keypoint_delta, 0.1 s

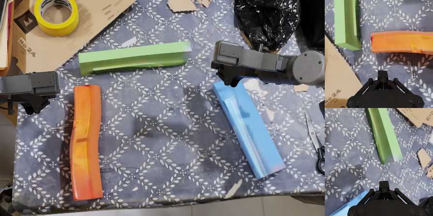R 187 779 379, -56 74 38, 14 -36 92, 0. L -187 809 304, 53 81 26, 9 26 -96, 0. Camera 883, 8 94 33, 100 -8 0

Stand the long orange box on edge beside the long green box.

R501497495500505492501507492 L507521501500500499500500499
